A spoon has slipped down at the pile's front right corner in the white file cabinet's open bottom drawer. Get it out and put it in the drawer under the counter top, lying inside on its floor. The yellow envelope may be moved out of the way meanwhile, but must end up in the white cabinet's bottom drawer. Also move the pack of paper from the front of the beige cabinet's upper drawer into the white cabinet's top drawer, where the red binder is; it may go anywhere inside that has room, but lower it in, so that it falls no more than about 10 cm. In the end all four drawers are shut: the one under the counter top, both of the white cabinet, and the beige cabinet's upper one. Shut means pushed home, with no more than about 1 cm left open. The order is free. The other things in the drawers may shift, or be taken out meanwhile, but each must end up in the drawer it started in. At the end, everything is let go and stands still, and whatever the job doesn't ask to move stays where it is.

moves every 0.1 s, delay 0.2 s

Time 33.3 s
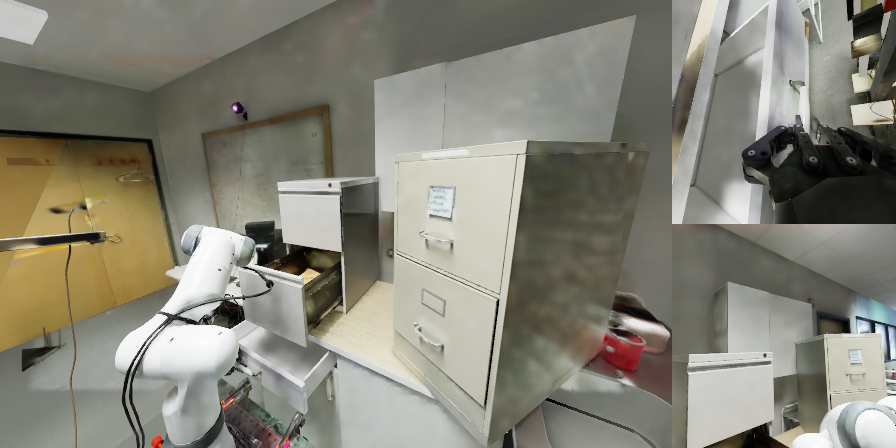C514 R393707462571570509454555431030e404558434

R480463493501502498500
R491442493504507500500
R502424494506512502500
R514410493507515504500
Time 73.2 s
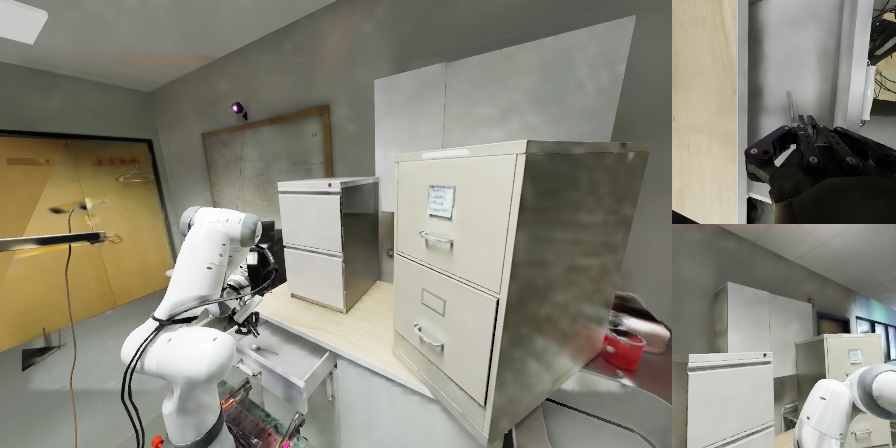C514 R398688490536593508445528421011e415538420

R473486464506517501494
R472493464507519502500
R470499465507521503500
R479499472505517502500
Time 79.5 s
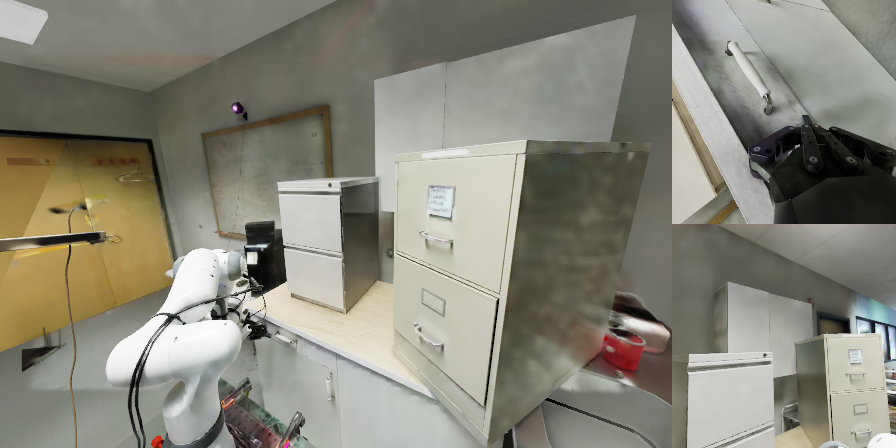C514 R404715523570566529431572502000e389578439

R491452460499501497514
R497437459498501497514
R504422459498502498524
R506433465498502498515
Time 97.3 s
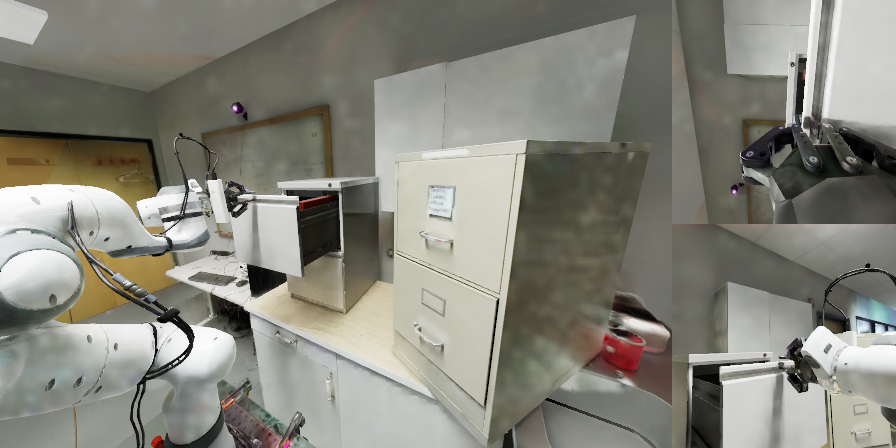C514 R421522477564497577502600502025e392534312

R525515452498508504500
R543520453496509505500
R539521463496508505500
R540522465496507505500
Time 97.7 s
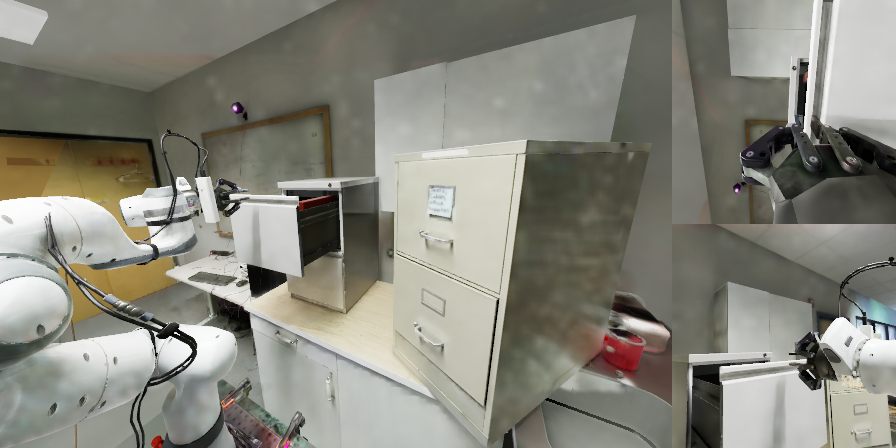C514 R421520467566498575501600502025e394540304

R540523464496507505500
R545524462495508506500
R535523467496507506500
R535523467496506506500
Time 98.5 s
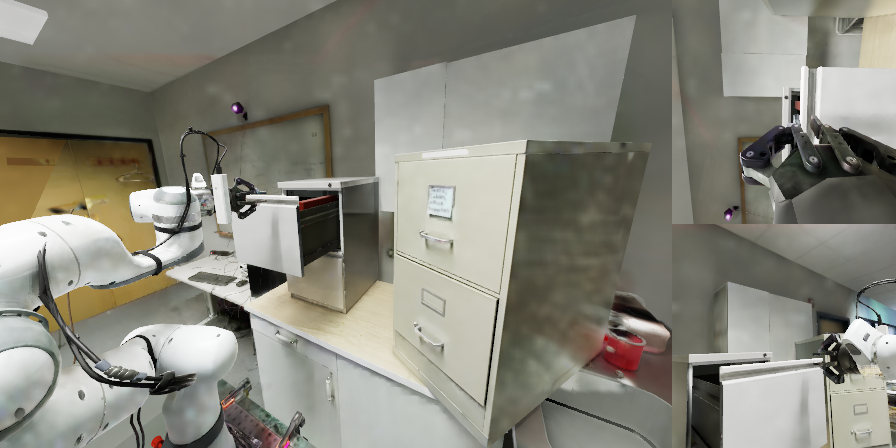C514 R442522453572506569495600497025e398550295

R534526469495506506506
R540527466494506507505
R531525472495505506500
R531526473495505507500
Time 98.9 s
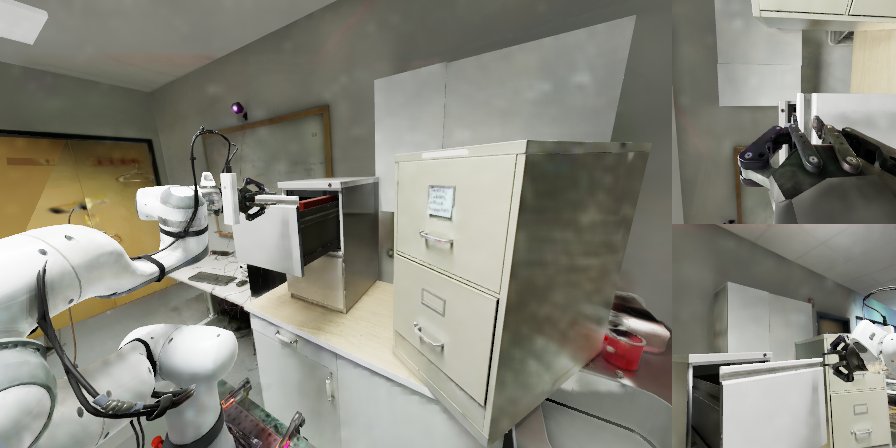C514 R451523447574509566493600495031e399554293

R533527473495505507500
R539527471494506507500e509521488
R530526476495505506500
R531525476495505506500
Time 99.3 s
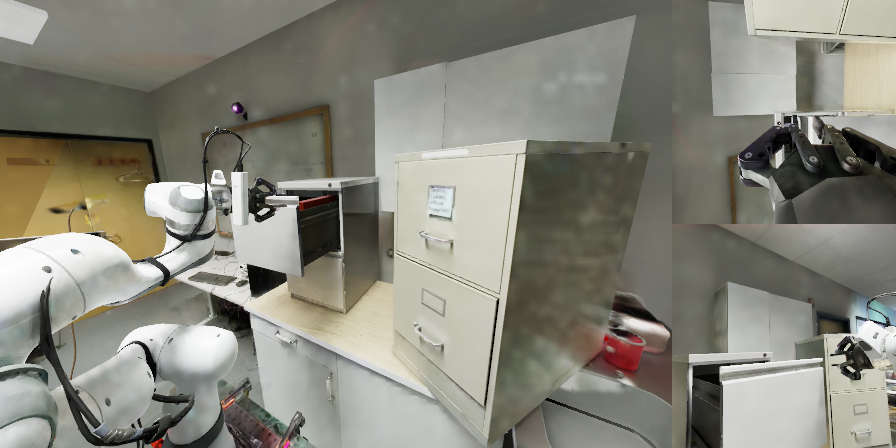C514 R461524441576514563489599492031e401557290

R533524476495505506500
R540524474495506506500
R531521478496505505500
R533518478496506505500
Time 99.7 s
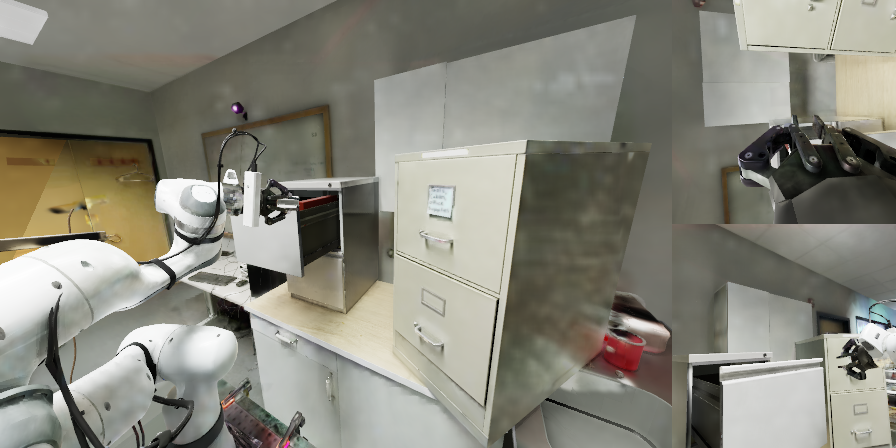C514 R471527435578519560484598489031e403560289

R535517478495506504500
R542518476495507505500
R533517481495506504500
R534517483495506504500
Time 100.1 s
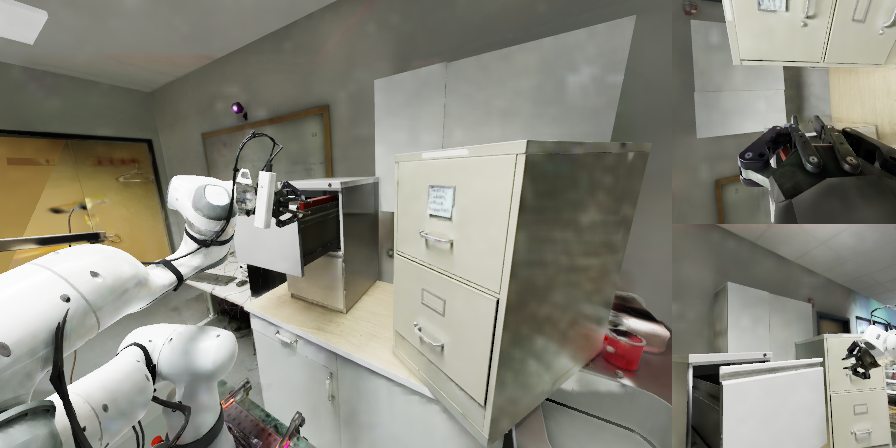C514 R481529430579524557479597488031e404561288

R536518484494506505500
R543519482494507505500
R534517487495505505500
R535517487495505505500
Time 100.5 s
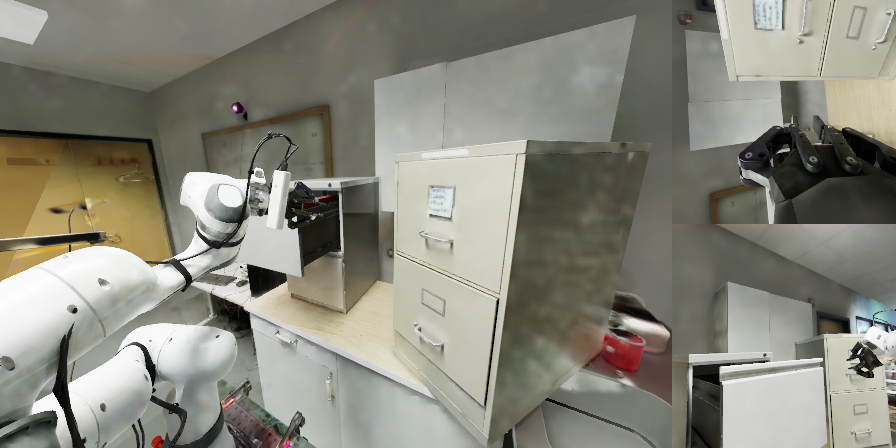C514 R493531424580528552475596486031e405560289

R536517487494505505500
R541517486494506505500
R532516489494505504500
R533516489494505504500
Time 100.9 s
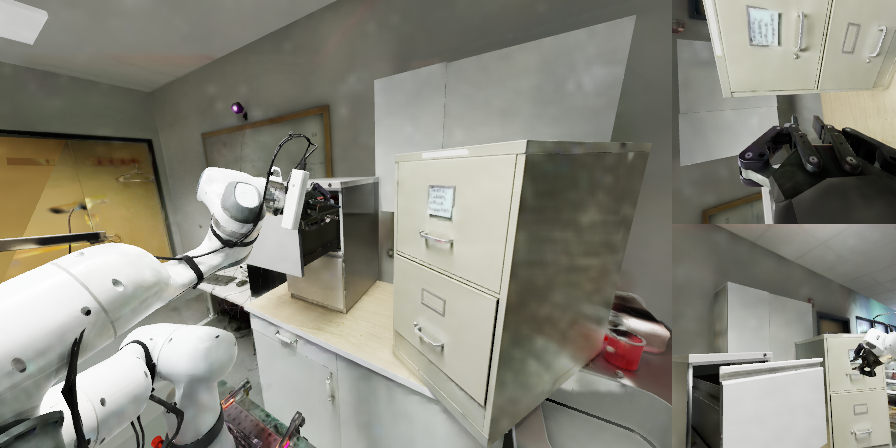C514 R504533420581533548471594484031e407558290

R535516489494505505500
R541517487494506505500
R531515491495505505500
R532515492495504505500
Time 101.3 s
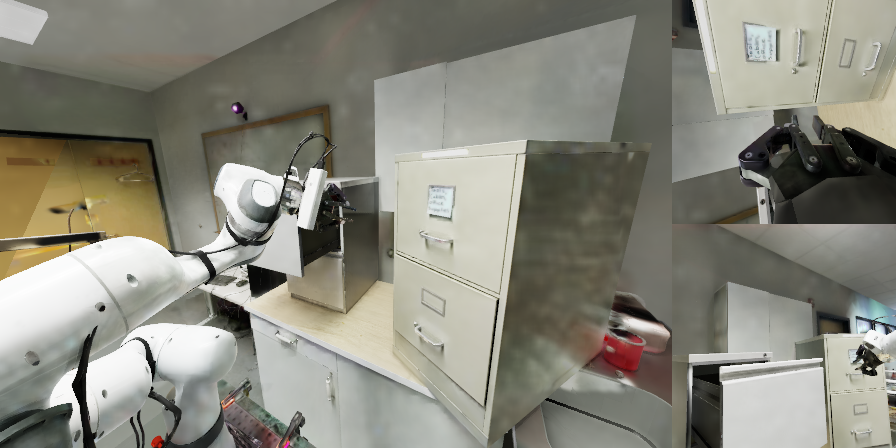C514 R514534416582536544468593482031e408555291

R534515493495504505500
R540516492495504505500
R530514496496503505500
R531513498496503505500
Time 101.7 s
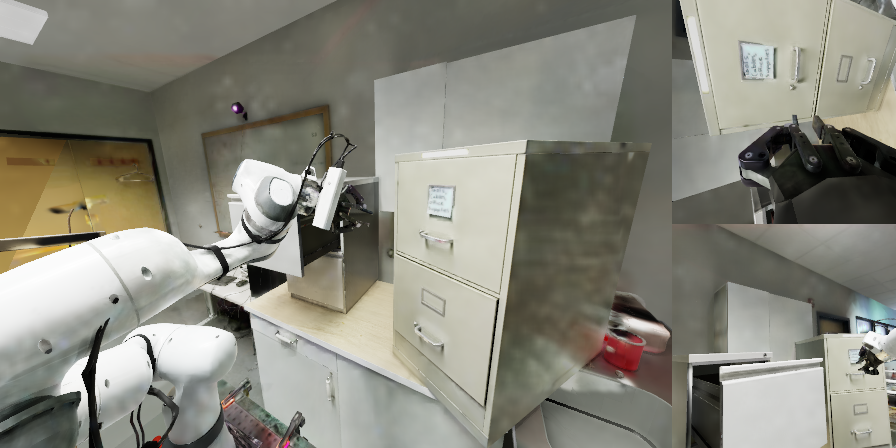C514 R526537410583541538464591481031e411551294

R533513498496503505500
R536513496496503505500
R530513498496502505500
R526512500497502504500e514486513
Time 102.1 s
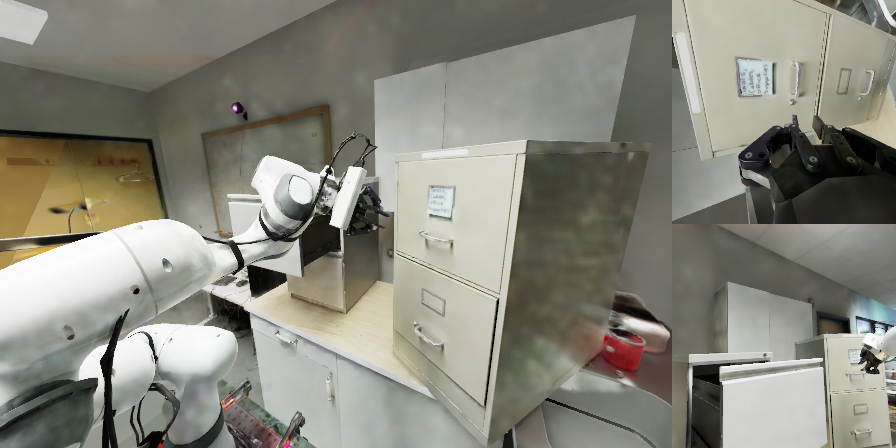C514 R537538407583545533460589480031e414547297

R522511501497502504500e512488512
R519511501497502504500
R516511503498501504500
R513511505499500504500
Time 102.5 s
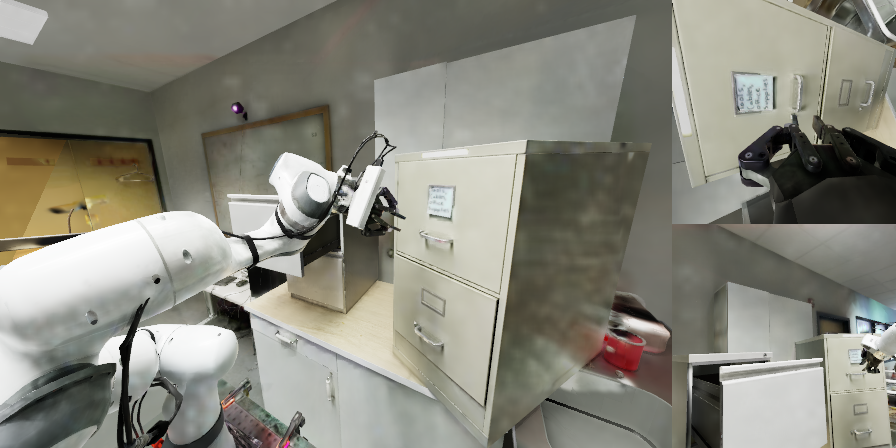C514 R545539404583547529458588479031e418544300

R510511506499499504500
R508511506499499504500
R506511506499499504500
R505511506500499504500
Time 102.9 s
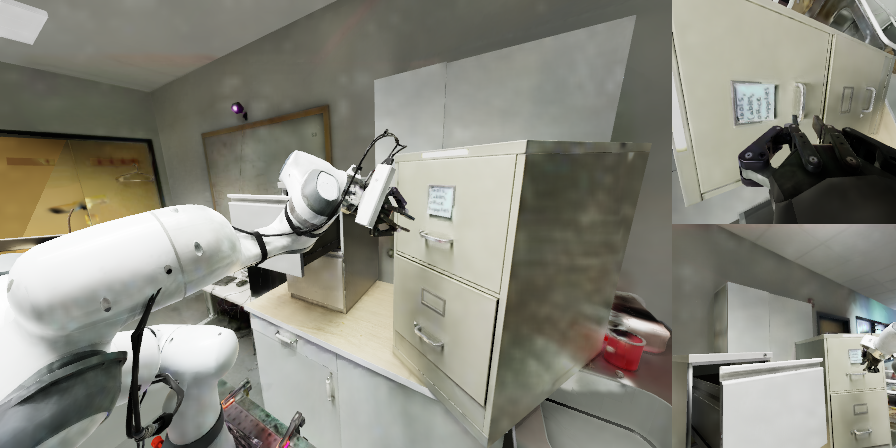C514 R550539402583548526456587478031e419542302

R505512506500499504500
R502512507500499504500
R500511509500499504500
R497511510500498503500
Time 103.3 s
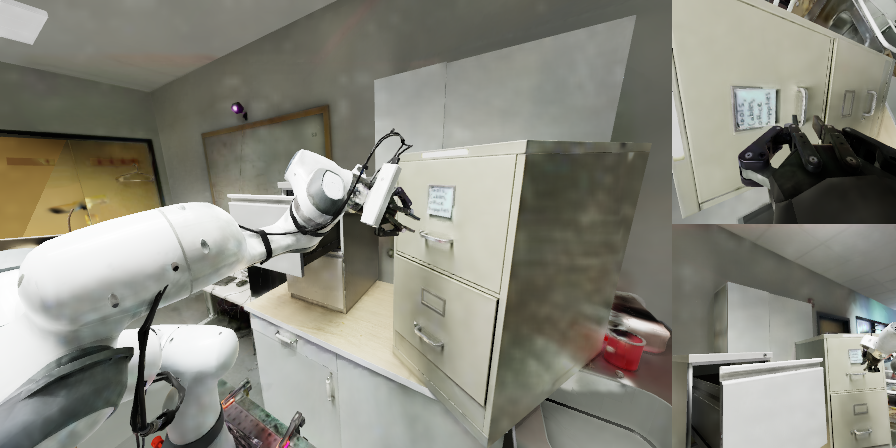C514 R552540401583549525456587478031e421541303

R496511510501498503500
R496511509501498503500
R496511509501498503500
R495510508501498503500
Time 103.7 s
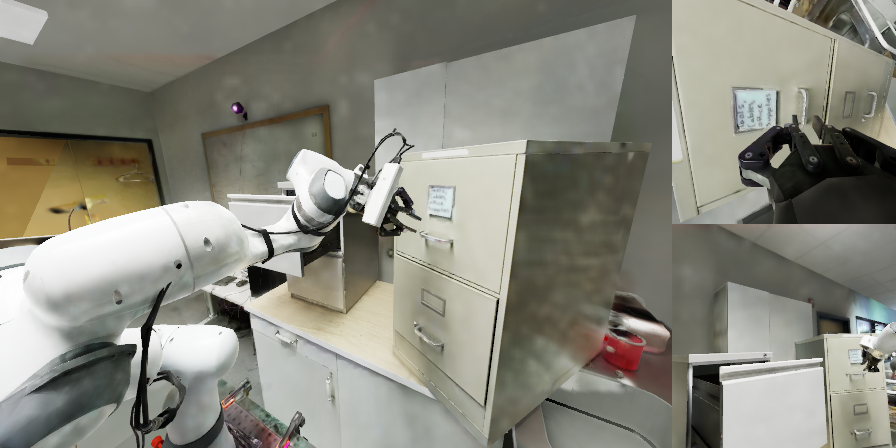C514 R553540402583549525456587477031e421541303

R495509507501499503500
R496506504
R497504501
R498502499
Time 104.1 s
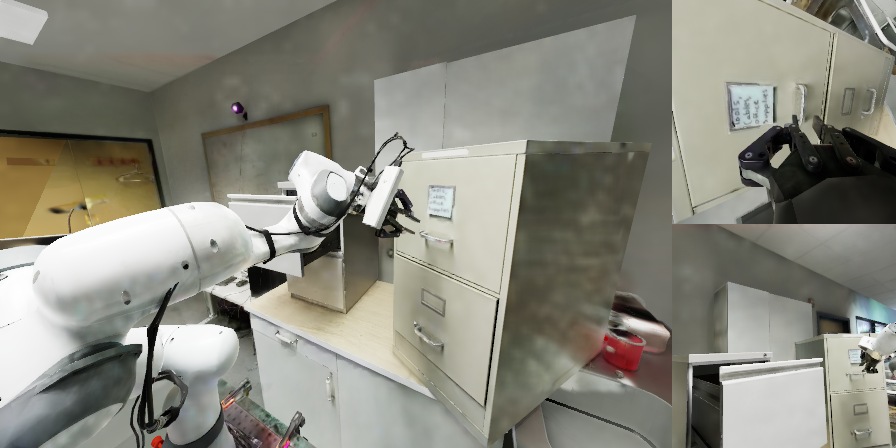C514 R553542404582551526454586477031e422541303

R499501498
R499501498
R499501498
R499501498
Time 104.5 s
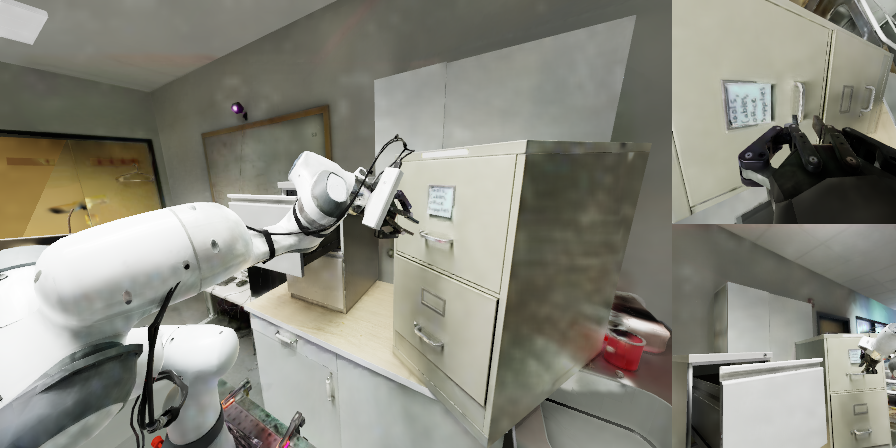C514 R552542404582551527454586477031e422541303

R499500498
R499500497
R499500497
R499500497
R499500498
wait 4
R509506502
R519513503
R528518505
R532518509
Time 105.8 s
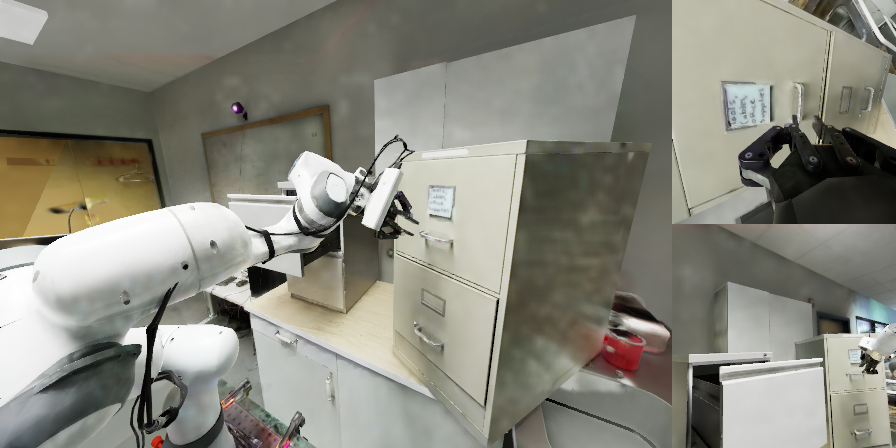C514 R552543403581552526453585477031e422541303

R532512511
R530506513501499497500
R527502512501500496500
R525500511501500496500
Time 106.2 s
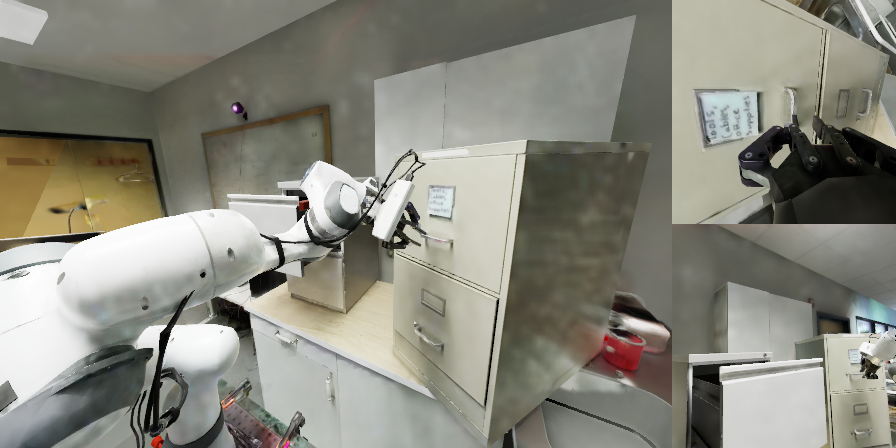C514 R558550403580554526451584477031e425541304

R521497510500500496500
R520497509500500496500
R519496509500500496500
R520497510501500496500
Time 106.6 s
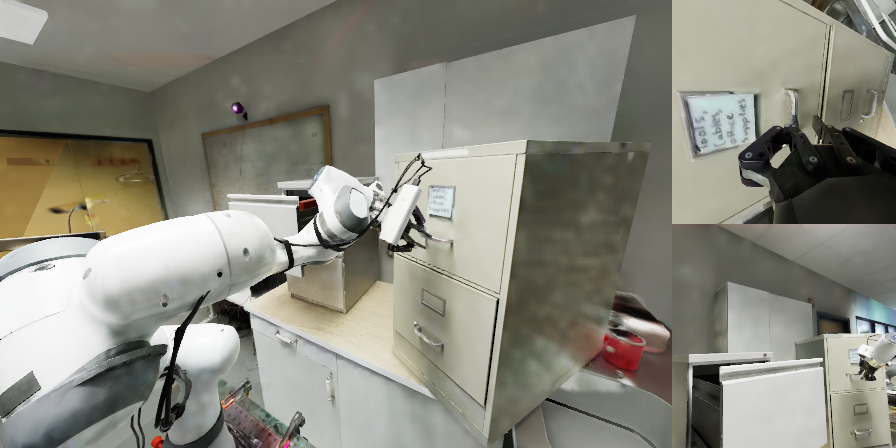C514 R562553404580554526451584477031e428540306

R520498510501500497500
R521500510501500497500
R500500500500500500500
R500500500
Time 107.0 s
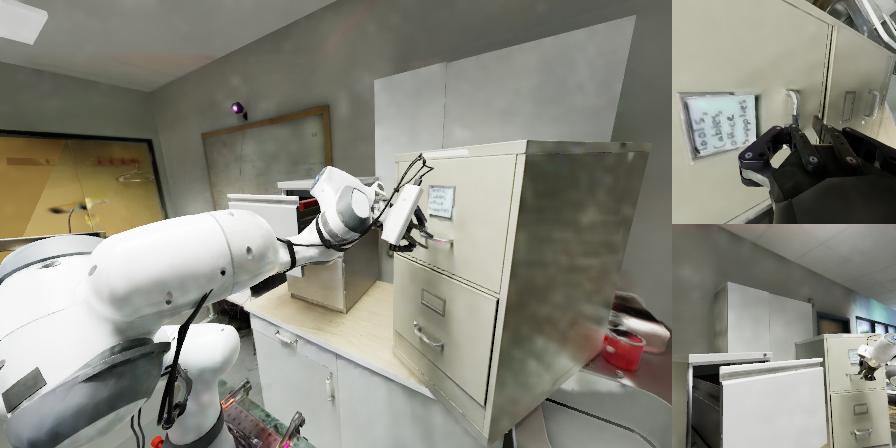C514 R562553404580554526451584477031e429540306

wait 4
R502493504500500498500
R504486507500499497500
R504487506500499497500
R505489505
R509494504
R512498505
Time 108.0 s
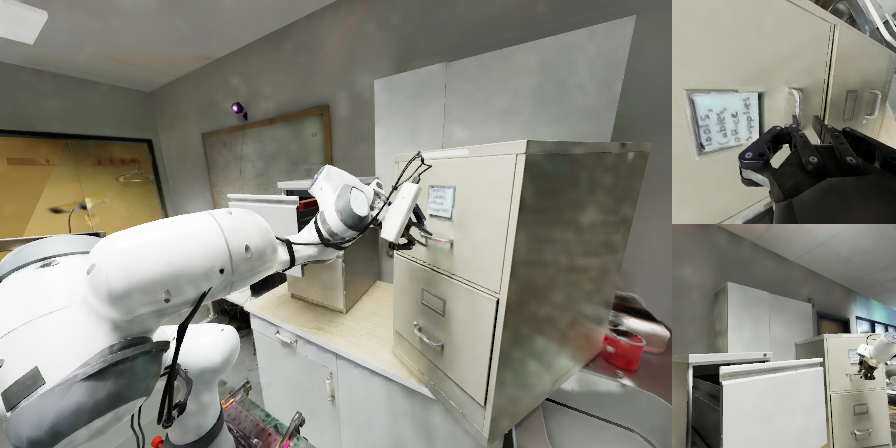C514 R562551405581553527452585477031e429539306

R512498505
R515500506
R516500507
R517500507
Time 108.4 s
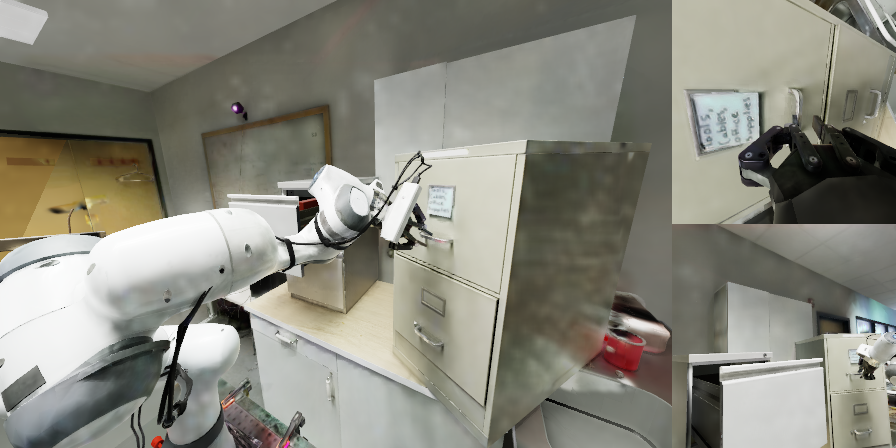C514 R562551405581553526452585477031e429539306

R518500508
R519500508501500497500
R518500508500500497500
R516500508500500497492
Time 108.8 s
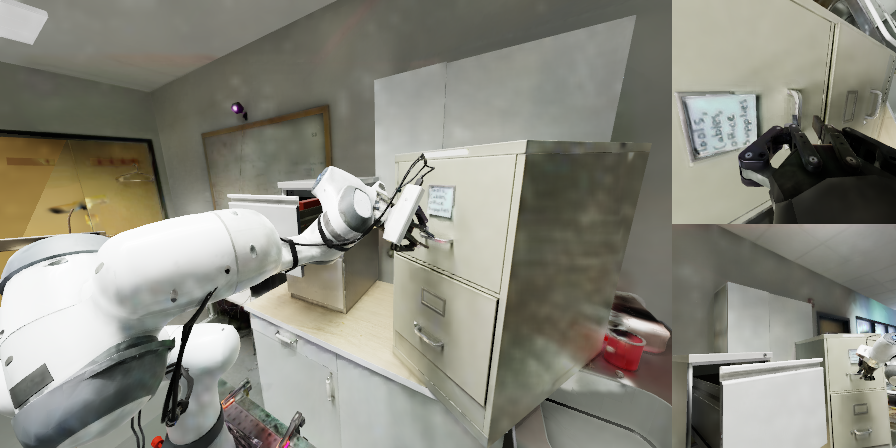C514 R564553405580554527451584477031e430539307

R514500507500500497492
R512500507500500497494
R511503506
R511502506
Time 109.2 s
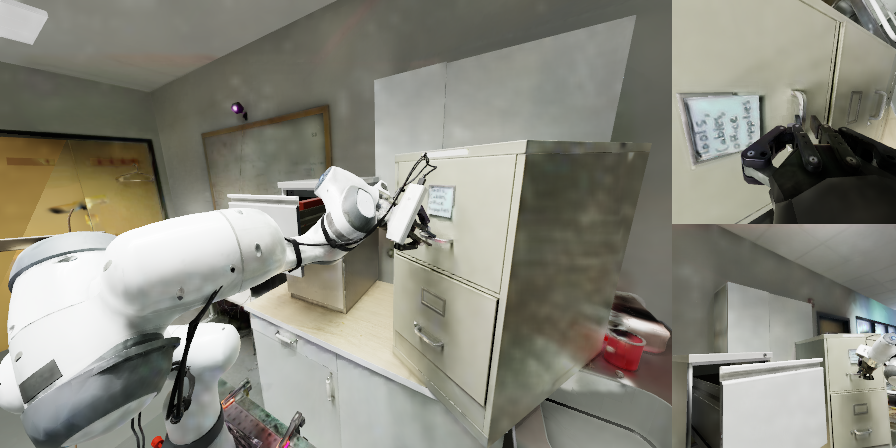C514 R565552406581553527452585477023e431539308

R509501505
R506500504
R503498502
R501496500
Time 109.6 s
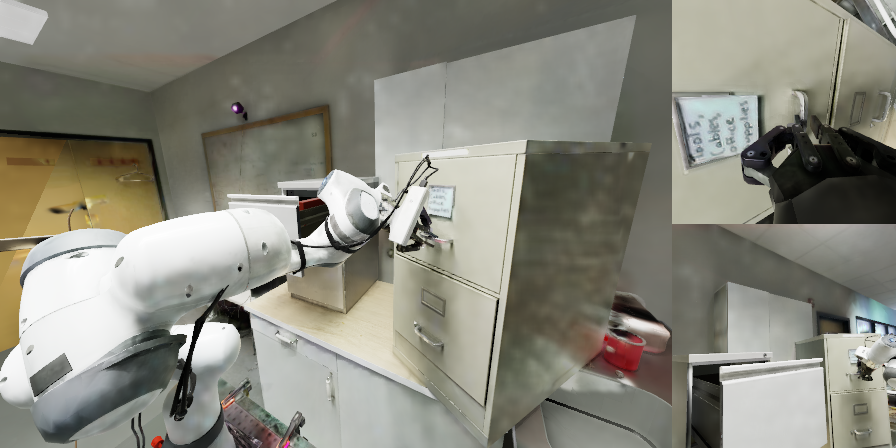C514 R567553407581552527453585477023e432538309

R500495499
R500496499
R499497499
R499498499
